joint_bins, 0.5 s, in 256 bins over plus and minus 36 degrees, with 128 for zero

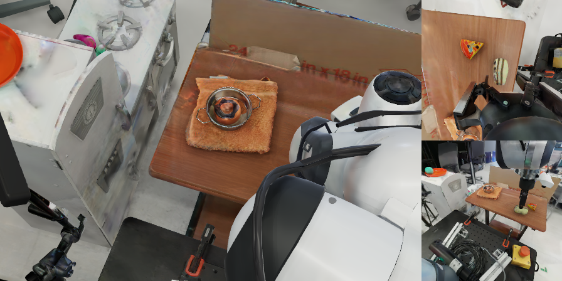R joints -21 17 9 -132 -18 149 -94, 511 -111 72, -2 -12 -99, -99 -14 4, 80. Camera 61 30 1044, 41 15 -90, 35 -94 0

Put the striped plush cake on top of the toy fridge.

131 142 123 131 121 139 134 229
